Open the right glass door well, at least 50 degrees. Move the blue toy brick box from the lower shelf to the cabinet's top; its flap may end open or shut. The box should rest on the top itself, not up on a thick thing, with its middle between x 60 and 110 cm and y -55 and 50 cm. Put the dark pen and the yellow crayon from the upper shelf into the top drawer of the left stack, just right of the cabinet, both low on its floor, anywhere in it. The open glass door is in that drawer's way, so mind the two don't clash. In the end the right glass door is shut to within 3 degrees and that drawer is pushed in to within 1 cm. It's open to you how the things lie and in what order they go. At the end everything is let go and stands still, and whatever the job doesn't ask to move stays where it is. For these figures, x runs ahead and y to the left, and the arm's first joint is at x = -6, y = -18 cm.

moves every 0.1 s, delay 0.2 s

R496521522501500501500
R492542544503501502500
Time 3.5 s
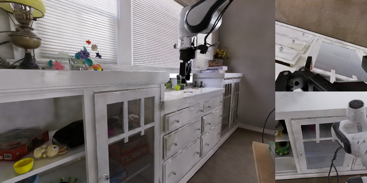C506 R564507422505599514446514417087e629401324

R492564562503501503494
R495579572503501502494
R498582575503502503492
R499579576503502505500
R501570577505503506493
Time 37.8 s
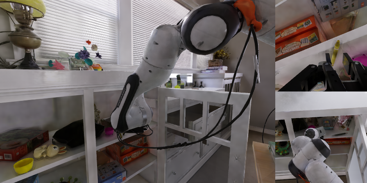C506 R475583441473581552405486472028e545464341

R498505501
R499505501
R500504502
R500502502
hold
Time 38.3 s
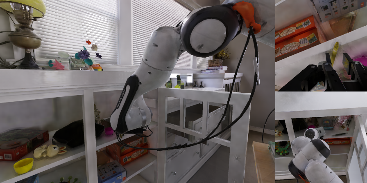C506 R474584441473581552405486472028e545465341

hold
hold
hold
R502501501500500499472
R501501500500500499472
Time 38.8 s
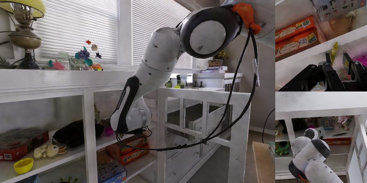C506 R473584442473581552405486472028e545466342

R501501500500500499475
R500500498500500500484
R499499497499500500493
R499499497499500500493
R499499497499500500493
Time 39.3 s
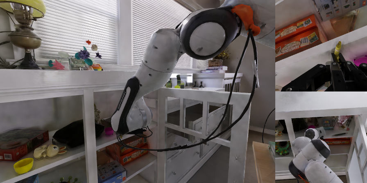C506 R474584442473581553405487472007e545466342

R499499497
R499499497
R500500498
hold
R503493497
R505487495
R507481492
R510475491
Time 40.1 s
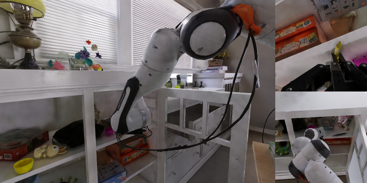C506 R474584442473581552405486472007e545466341

R522465481497498499493
R535457472494495498493
R540446457493489498493
R540437445493484499493
R536426433495479501493
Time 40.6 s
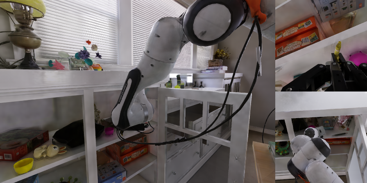C506 R477578438474583550405486472007e548456340

R534418426497475503493
R535412422501472504493
R538409423504471504493
R545411437508473504493
R550416449510477503493
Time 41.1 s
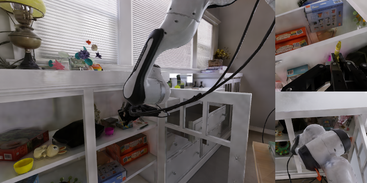C506 R484557415461585536414481452007e567427345

R555425474510484502493
R557433493510490502493
R559442517507498501493
R560449534504506500493
R563454551500514500493
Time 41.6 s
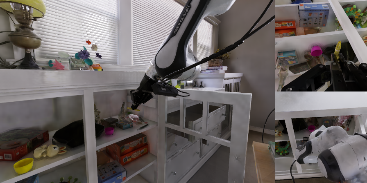C506 R500530402451581532428483432007e596407340

R564455561497519500493
R569456566496522500493
R572455568496524500493
R577454565496525501493
R580454561496526501493
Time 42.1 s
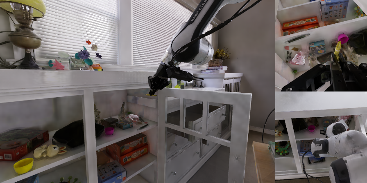C506 R521518421459583537416482449007e611402333

R584453554496526501493
R587453549496526501493
R592453542497527501493
R595452536497527501493
R599453528497527501493
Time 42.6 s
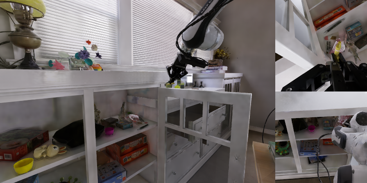C506 R553505443474587542404479483007e621401326

R601453521497528501493
R602454513497528501493
R601455507497528500493
R592460505497526500493
R583465506498524500493
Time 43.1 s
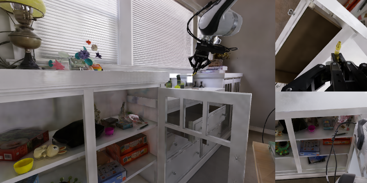C506 R592492452489590542404479520007e626401316

R566476512498521500493
R554484518498519499493
R536497530497515498493
R524508542496512498493
R508523555496508498493
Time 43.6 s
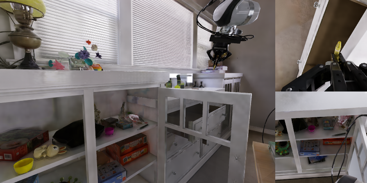C506 R620483454501592539415480548007e626402313

R498534564496506498493
R490545569496504498493
R485551572497504499493
R482557572498503499493
R480562571498503500493
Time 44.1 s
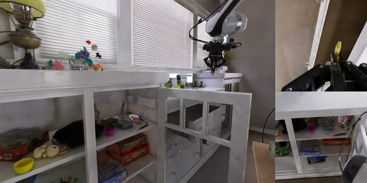C506 R623494468506595531420486559006e623401333

R478567567498502501493
R477571565499502502493
R477576560499502503493
R475580556499503504493
R474585550499504505493
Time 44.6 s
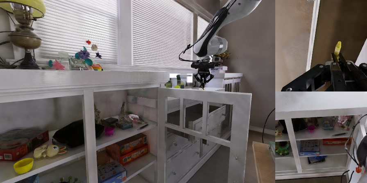C506 R617521485507597522423492563006e619410362

R473588546499504506493
R472592540499505507493
R472595535499505507493
R473598529499506508493
R474600524499506508493
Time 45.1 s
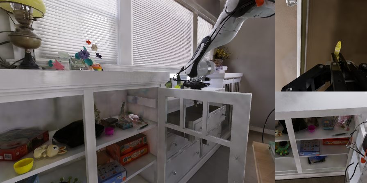C506 R608558495505599513427494568006e615431386

R480581522501505507493
R487562522503503505493
R491541522505502504493
R493527521505502504493
R493518519505502504493
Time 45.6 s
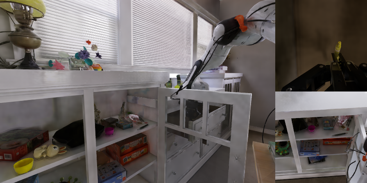C506 R604588496501600508430495571006e613451399

R494514517505501503493
R495510515505501503493
R495508514505501503493
R496506513505501503493
R496505512504501503493
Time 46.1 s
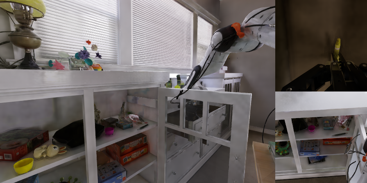C506 R603594498501600508430495571007e613457401

R496504512504501503493
R496504511504501503493
R496503510504501503493
R497502506503500502493
R498500503
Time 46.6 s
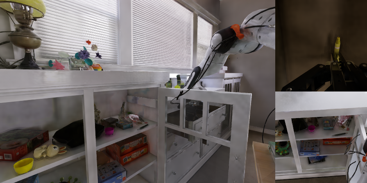C506 R602595500500599510431492572007e613458402

hold
hold
hold
hold
hold
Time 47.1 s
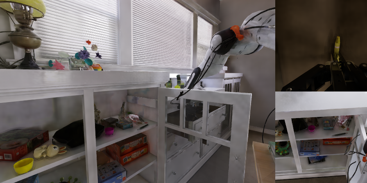C506 R602596501498599513432490572007e613460402

hold
hold
hold
hold
hold
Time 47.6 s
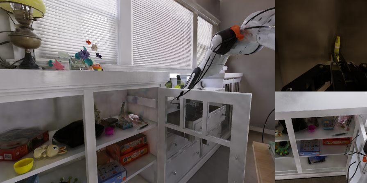C506 R602596501498599513431490572007e613460402

R501498499499500500521
R501498499499500500521
R501498499499500500520
R501498499499500500512
hold
hold
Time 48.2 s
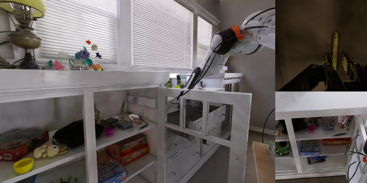C506 R602596502498599513431490572026e613460402

hold
R500499498
R500499498
R500500498
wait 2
R500488500
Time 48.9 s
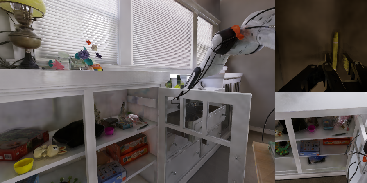C506 R602596501498599512431490572028e613459402

R500475500
R500464500
R500457498
R501431493504494498500
R501407489508488496500
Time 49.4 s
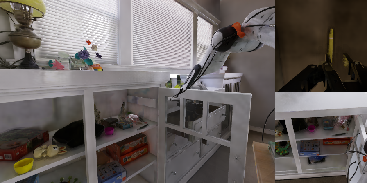C506 R602588503498599512431490572028e613453399

R502389480511483494500
R502380471513480492500
R504383459514479491500
R505390450515479490500
R507400442516480490500
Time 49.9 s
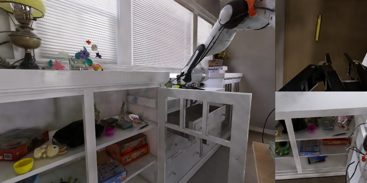C506 R600554504498598522419485557028e614433388

R507407437516480490500
R507416432516480490500
R506422429517479490500
R505430425517479490500
R504437422517479490500
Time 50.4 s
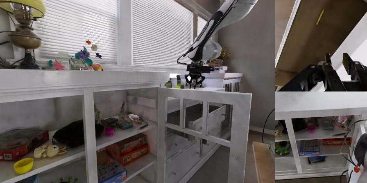C506 R601516487501593538406488532028e618409357

R502446420517479490500
R501452419517479491500
R495465423517478491500
R490474427516477491500
R479489437513475490500
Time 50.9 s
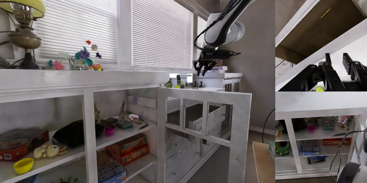C506 R603495461502585553400499505028e624401321

R469498446511473489500
R455509459508470487500
R444515469506467486500
R430525478502464485500
R419532483500461485500
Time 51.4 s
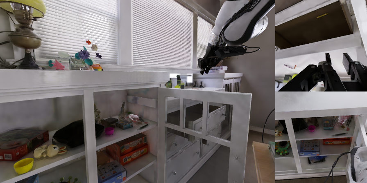C506 R595494439498579561405517474028e630405298

R411540484498459484500
R406547484497457484500
R404551480496457484500
R402554477496456485500
R403557469496455486500
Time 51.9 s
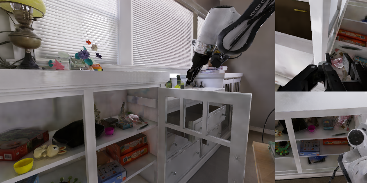C506 R568507427489583555435536433028e629403306

R405560462496455486500
R409563452495454487500
R412565444495454488500
R419567440495455489505
R425568438495456489505
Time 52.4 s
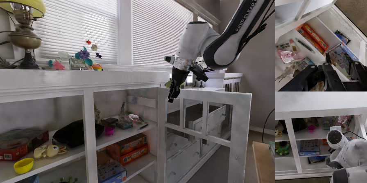C506 R539529411483590541490540409028e616401327

R433567450496460488500
R439565463498463486500
R447562489502469483500
R452560509506473481500
R457555538510480479500
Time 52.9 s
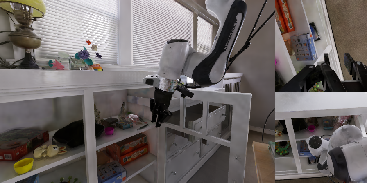C506 R519551390485594529545533417033e599407345

R461552559513485478500
R468546579515489476500
R473542590517492475500
R480538593517495474500e441566523
R483534592518497473500e442571518
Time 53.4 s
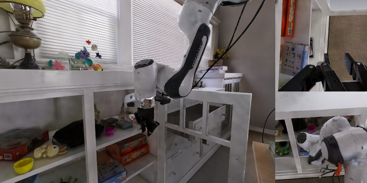C506 R511566406508591541570524433033e582421359

R488529586518498472500
R492525580517499472500
R497520572516501472500
R501516567516503472500
R489515554512502481500
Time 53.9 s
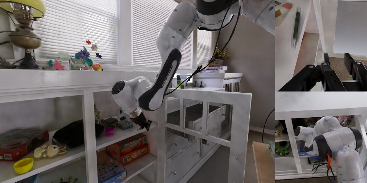C506 R513572438539571558578508438033e566441366

R475517542508500490500
R466516534505499497500
R464514531503499499500
R465513530503498500500
R465514529503498501500
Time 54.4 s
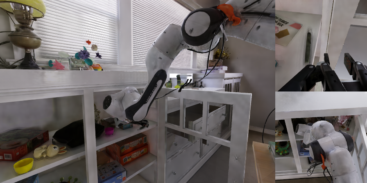C506 R512575455554556563577498436033e558461368

R473514521503498501500
R480513513503499501500
R485512507503499501500
R488509504503498501500
R489508502503498501500
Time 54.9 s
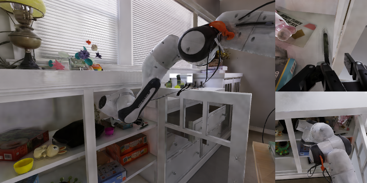C506 R506576463554556563576498436033e556473370

R490507501503498501500
R491506501503498501500
R494505501
R496503501
R498502502
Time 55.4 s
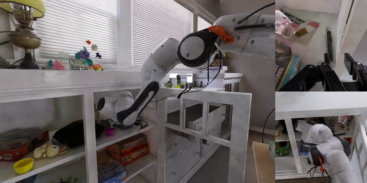C506 R504578463554554564577499437033e555476369

R499501502
hold
hold
hold
hold
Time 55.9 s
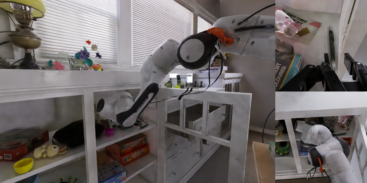C506 R503578464553554566578500437033e555478368

hold
R502501499
R502501499
R502501499
R502500499
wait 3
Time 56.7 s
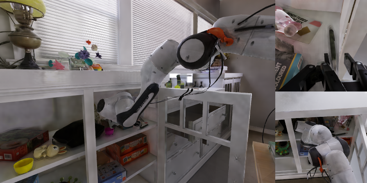C506 R503579464553554566578501437033e555478369

R500498499
R500498499
R504503504
R509508509
R510511511500500500494
R509513511500500499494
R505513509500500499493
R502514507
R499511506
